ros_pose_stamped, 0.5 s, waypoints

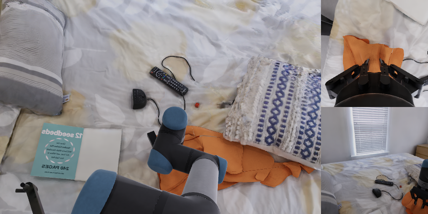R 421 42 119, 1 0 -100, 86 51 1, 30. Camera -15 35 1208, 50 6 -86, 12 -99 0
pose: {position: {x: 0.4214, y: 0.0421, z: 0.1189}, orientation: {x: 0.497, y: 0.868, z: 0.003, w: 0.002}}
gripper: {position: 0.0296}

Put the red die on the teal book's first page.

pose: {position: {x: 0.4293, y: 0.0399, z: 0.1465}, orientation: {x: 0.571, y: 0.821, z: 0.003, w: 0.002}}
gripper: {position: 0.0396}
